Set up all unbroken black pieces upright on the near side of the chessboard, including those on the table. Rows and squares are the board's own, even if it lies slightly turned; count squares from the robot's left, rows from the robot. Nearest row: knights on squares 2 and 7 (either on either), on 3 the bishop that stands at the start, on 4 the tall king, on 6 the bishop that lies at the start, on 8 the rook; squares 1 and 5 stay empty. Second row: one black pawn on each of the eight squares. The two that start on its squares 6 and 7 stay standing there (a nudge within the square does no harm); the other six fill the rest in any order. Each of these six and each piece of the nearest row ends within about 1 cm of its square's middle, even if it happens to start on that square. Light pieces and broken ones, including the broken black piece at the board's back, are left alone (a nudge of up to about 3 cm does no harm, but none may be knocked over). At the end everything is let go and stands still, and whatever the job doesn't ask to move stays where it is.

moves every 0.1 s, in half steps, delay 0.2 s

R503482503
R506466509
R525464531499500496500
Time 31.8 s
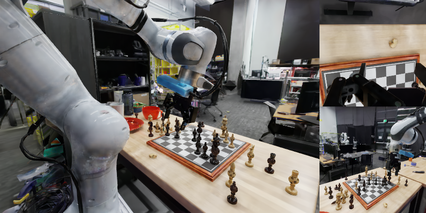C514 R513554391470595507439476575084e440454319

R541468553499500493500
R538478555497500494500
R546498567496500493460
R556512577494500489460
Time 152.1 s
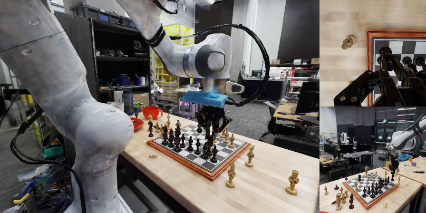C514 R547562381500600500432500574016e454451321

hold
hold
R496500499
R496500499
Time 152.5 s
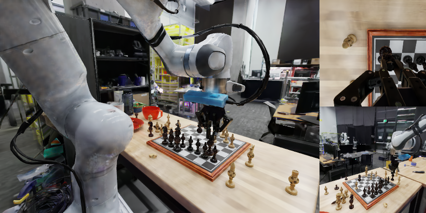C514 R548562381500600500433500574016e454451321

R496500499
R496500499
R496500499
R496500499
R497524500
R500550500
R501564501
R506570503
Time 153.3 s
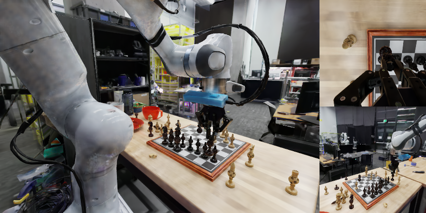C514 R548563381500600499433501574016e455451322

R506556503
R507540504
R506524506
R506512506506498497490
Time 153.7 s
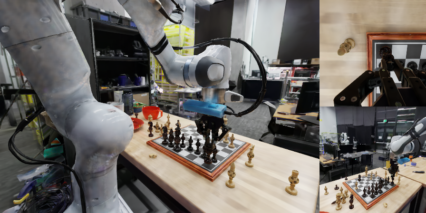C514 R547571381499600498433501575016e458450325

R504508504506498497490
R504506504506498497490
R503508506506498497490
R503510506506498497490
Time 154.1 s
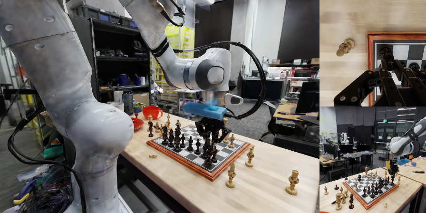C514 R548572381499600497433502575016e459450327

R500510503504498499514
R499510501503498500513
R501478501503498500513
R501450501503498500505
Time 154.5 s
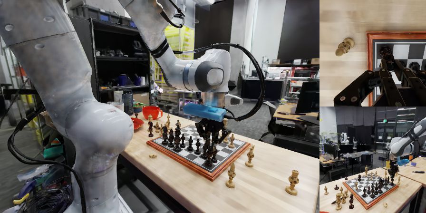C514 R548573381500600498433501575020e459450326

R501402501
R497362500
R493338504
R487330507500496500500
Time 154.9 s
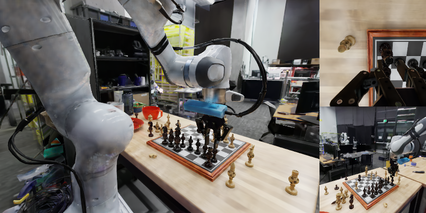C514 R549568382501600499433501575029e457451324

R469354537497492500500
R453380566494486500500
R441420586492480500500
R440452596490476501500
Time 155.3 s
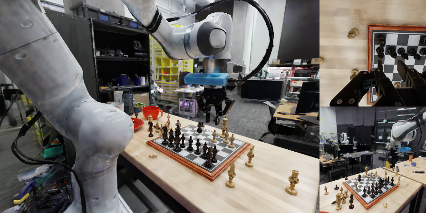C514 R548546384503600500430502572029e451452318

R443472593489476503500
R457484568490482504500
R461486566489482503500
R461486569489480503500
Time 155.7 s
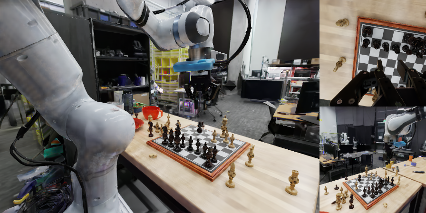C514 R540538398506600497422507562029e450452318

R456484580486474503500
R461486566489478503500
R461486569486476503500
R461486572486476503500
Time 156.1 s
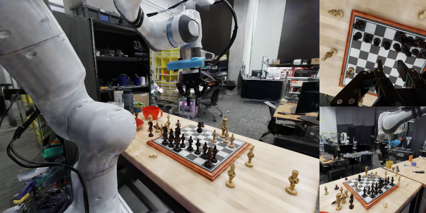C514 R534537408508599493416510552029e452451322

R458484580484472504500
R467486566486476503500
R466486568484474504500
R466486570483472506500
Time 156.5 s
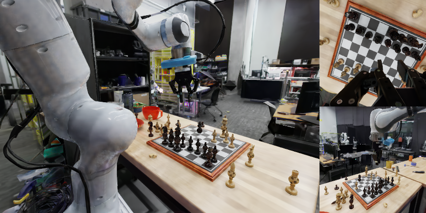C514 R528535418510599490410514542029e455450327

R460484579482468504500
R467488566484474504500
R466488570484472504500
R467488572482472504500
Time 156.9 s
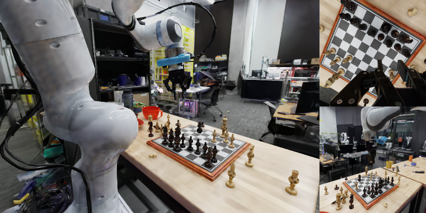C514 R523534429512598486406516530029e457449334

R461484580480468506500
R470486566482474504500
R468488571482472504500
R468488573480472503500
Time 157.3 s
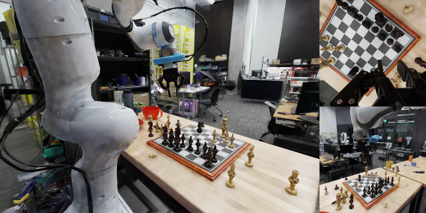C514 R517533439514597482403517516029e460449342

R466484582480468503500
R471486568483474503500
R471486571482474504500
R471486573479472504500
